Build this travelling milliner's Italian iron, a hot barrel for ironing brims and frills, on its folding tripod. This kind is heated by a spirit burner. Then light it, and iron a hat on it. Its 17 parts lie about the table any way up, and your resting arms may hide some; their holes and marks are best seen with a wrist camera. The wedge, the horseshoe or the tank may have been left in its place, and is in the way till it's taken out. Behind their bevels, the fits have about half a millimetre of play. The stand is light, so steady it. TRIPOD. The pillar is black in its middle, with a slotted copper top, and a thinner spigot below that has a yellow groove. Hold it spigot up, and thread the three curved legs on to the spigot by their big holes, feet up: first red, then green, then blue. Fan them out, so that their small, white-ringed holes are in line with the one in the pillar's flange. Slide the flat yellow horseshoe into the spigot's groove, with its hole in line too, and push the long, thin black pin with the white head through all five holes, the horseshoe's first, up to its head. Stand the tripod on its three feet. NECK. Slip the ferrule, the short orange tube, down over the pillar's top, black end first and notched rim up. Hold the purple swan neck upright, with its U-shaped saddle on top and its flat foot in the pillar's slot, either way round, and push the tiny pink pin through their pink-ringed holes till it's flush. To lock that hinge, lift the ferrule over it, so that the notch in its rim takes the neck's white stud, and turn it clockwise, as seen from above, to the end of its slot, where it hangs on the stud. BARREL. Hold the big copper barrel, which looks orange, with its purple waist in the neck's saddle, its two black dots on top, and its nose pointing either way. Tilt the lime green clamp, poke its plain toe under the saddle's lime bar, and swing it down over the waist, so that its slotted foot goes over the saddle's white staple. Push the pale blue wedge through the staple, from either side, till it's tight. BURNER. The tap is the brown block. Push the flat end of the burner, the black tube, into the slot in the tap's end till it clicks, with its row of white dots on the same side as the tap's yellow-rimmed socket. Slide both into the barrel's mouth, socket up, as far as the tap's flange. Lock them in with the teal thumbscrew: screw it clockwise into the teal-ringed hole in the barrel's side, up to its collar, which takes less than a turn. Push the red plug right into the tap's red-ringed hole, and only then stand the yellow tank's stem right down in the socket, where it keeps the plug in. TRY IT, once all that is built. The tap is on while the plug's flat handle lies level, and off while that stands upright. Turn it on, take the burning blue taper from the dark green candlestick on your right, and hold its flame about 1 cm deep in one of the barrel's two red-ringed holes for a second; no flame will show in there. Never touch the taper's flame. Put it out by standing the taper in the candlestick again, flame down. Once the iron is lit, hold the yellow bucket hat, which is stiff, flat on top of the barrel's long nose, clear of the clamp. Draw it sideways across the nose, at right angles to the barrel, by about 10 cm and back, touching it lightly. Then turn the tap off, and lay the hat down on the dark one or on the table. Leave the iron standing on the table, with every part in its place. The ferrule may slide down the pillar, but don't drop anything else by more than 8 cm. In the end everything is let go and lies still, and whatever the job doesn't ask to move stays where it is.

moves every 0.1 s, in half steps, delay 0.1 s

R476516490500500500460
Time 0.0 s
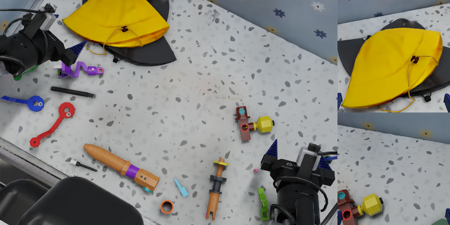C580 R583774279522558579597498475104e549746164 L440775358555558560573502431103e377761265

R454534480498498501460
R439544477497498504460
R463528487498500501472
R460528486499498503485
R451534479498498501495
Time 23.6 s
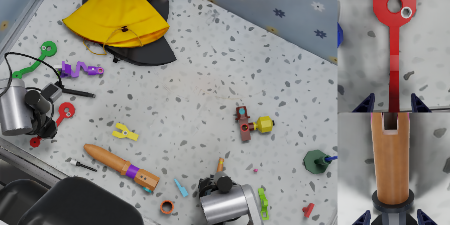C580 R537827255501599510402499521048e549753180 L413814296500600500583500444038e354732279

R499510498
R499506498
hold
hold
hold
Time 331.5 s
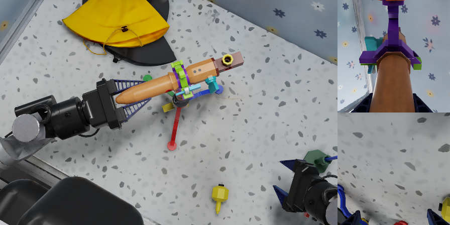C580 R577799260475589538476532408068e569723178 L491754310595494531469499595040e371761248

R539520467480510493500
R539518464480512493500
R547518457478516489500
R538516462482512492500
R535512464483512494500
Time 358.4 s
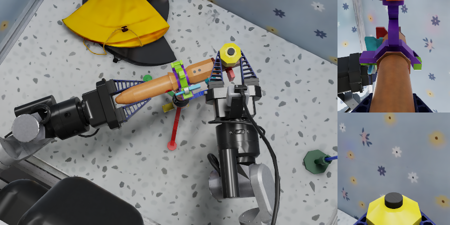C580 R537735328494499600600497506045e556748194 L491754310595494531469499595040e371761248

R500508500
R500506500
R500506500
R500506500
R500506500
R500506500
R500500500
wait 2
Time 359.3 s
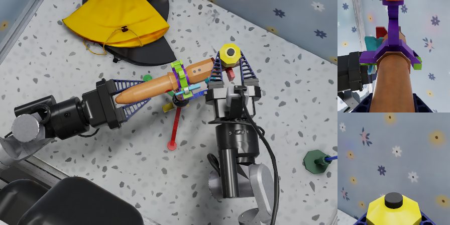C580 R537736328494498600600497506045e555749194 L491754310595494531469499595040e371761248

hold
hold
R500500500500500500520
R500500500500500500520
R500500500500500500516
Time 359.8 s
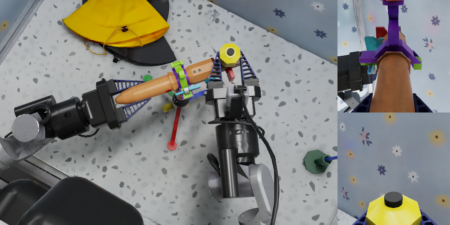C580 R537736328494499600600497506062e555749194 L491754310595494531469499595040e371761248

hold
hold
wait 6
R501500469
R503500441
R505504428
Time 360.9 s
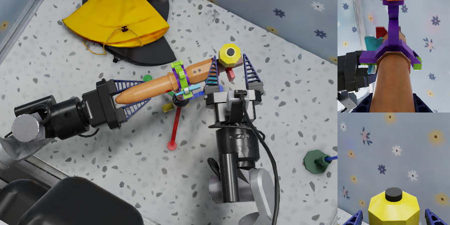C580 R537736324494498600600497506064e556748191 L491754310595494531469499595040e371761248

R501502453
R507526471500488500463
R511542475500480500463
R522556478496484500476
R512544489496484500494
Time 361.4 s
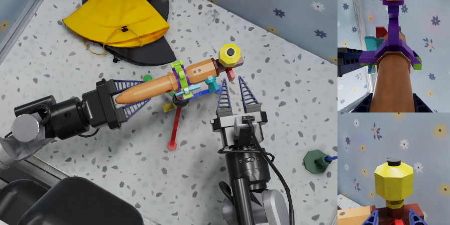C580 R539742313483498598598497517027e560740178 L491754310595494531469499595040e371761248

R511538496497486499500
R509530500500488500500
R506526499498492501500
R504520500498494501500
R504514500498494501500
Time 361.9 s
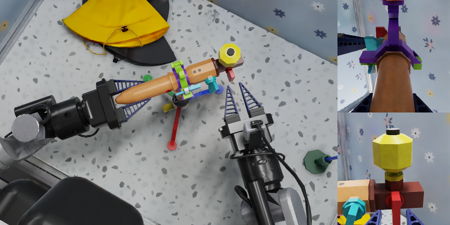C580 R541749312473498596596498527026e565732178 L491754310595494531469499595040e371761248

R504514500498494501500
R504514500500494500500
R504516500499494498500
R504512500
R503506501
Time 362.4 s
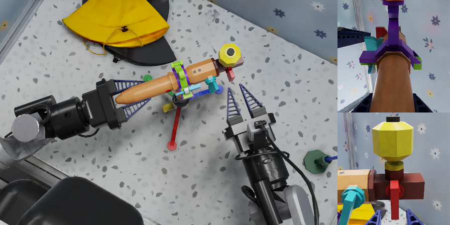C580 R542752312468499595595497532026e567729180 L491754310595494531469499595040e371761248

hold
hold
hold
R495500512
R493498520
R493498520
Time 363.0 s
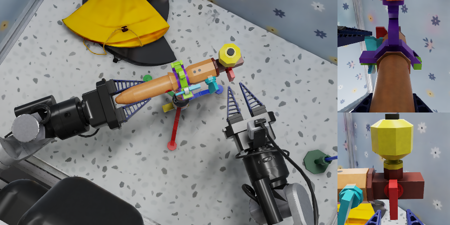C580 R541752314468499595595497532026e567729182 L491754310595494531469499595040e371761248

R494500517
R494502515498500501500
R496502514
R496500514
R496500514
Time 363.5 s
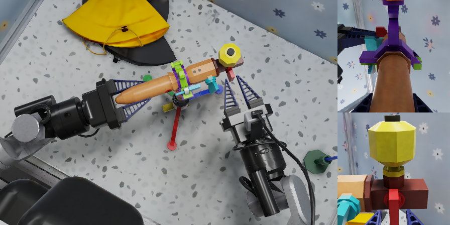C580 R540752318468500595595498532026e567730186 L491754310595494531469499595040e371761248

R497500511
R500502504498498501474
R500502500498498501474
R503500501500500500488
R500500500500500500493
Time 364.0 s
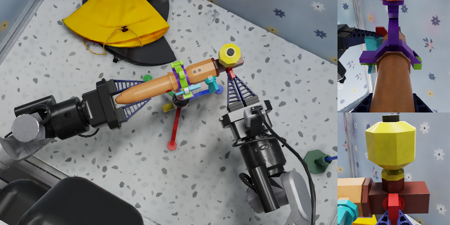C580 R540752319467500594594498533008e568730188 L491754310595494531469499595040e371761248

R500500500500500500493
R500500500500500500493
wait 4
R500500500505500484493
R498500501510502469493
R498500501513502465493
R499500498513500465493
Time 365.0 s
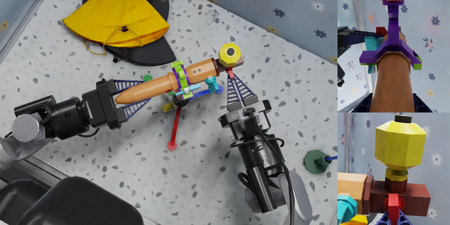C580 R539752320468500595593482532008e567731187 L491754310595494531469499595040e371761248

R499500498511500466493
R498500501511500466493
R498500501513500465493
R500500500513500465493
R500500500511500466493
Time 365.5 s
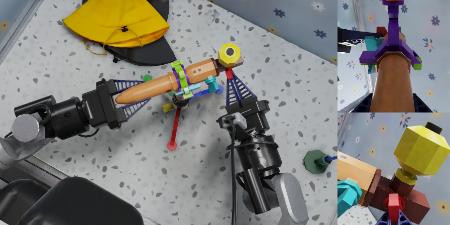C580 R539752319468500595581449528008e565735186 L491754310595494531469499595040e371761248

R500500500511500466493
R500500500513500465493
R500500500513502465493
R500502500511502466493
R500500500511500466493
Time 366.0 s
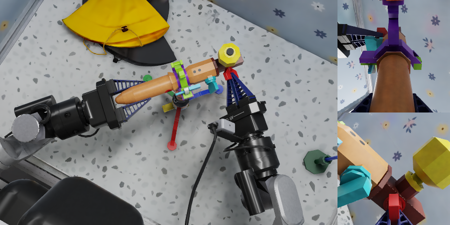C580 R539752319468501595559422521008e563738185 L491754310595494531469499595040e371761248

R500500500513500465493
R500500500513500465493
R500502500513500465493
R500502500513500465493
R502500499512500468493
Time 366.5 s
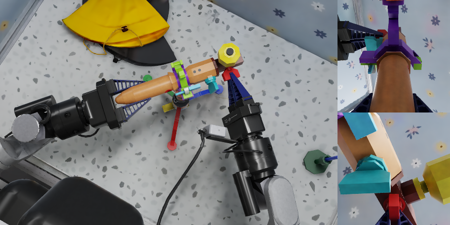C580 R539752319468501595529405511008e561741184 L491754310595494531469499595040e371761248

R502500499511500466493
R500502500513500465493
R500500500513500465493
R502500499506500483493
R500500500
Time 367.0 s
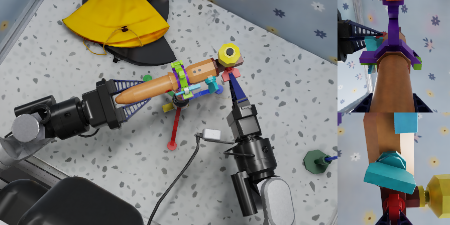C580 R539752319468501595498400500008e558745184 L491754310595494531469499595040e371761248

hold
hold
hold
R501500502500500500532 L500500500500500500530
R501500502500500500532 L500500500500500500530
R500500500500500500523 L500500500500500500525
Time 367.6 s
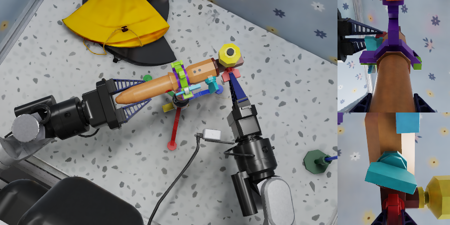C580 R539752319468500595498400500025e558745184 L491754310595494531469499595053e371761248

R500500500500500500505 L500500500500500500506
hold
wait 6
R512502473501500502500 L473502492
R524504445500502504500 L446504482
R532510434498504505500 L433508483
